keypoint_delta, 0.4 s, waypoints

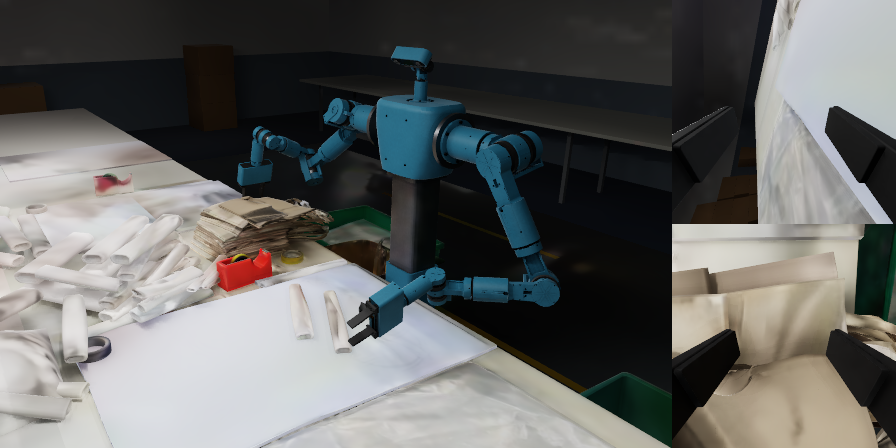R -359 754 2438, -17 95 26, 83 0 55, 72. L 46 797 1358, -79 29 -54, 5 91 42, 72. Camera 951, 0 34 94, 100 0 0

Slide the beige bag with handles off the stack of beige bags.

R516500481497501497505500502 L504510518488483501488475520
